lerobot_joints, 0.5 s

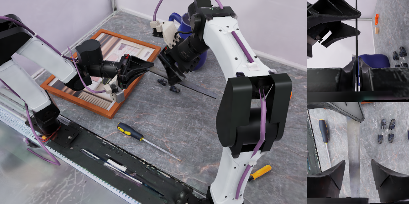R joints 36 103 100 -65 -27 -45, 282 -26 193, -1 56 -83, 100 -4 -4, 61. L joints -26 80 17 63 45 89, 280 64 185, 33 -94 0, -2 -1 -100, 5. Camera -205 -227 716, 54 31 -78, 50 -87 0
{"right_j1.pos": 36.1, "right_j2.pos": 103.4, "right_j3.pos": 100.2, "right_j4.pos": -65.4, "right_j5.pos": -27.0, "right_j6.pos": -44.8, "right_grip.pos": 73, "left_j1.pos": -25.8, "left_j2.pos": 80.4, "left_j3.pos": 16.5, "left_j4.pos": 63.5, "left_j5.pos": 44.8, "left_j6.pos": 89.3, "left_grip.pos": 6}

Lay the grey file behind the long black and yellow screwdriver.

{"right_j1.pos": 36.4, "right_j2.pos": 101.2, "right_j3.pos": 97.2, "right_j4.pos": -63.2, "right_j5.pos": -26.0, "right_j6.pos": -45.1, "right_grip.pos": 75, "left_j1.pos": -25.8, "left_j2.pos": 80.4, "left_j3.pos": 16.5, "left_j4.pos": 63.5, "left_j5.pos": 44.8, "left_j6.pos": 89.3, "left_grip.pos": 0}
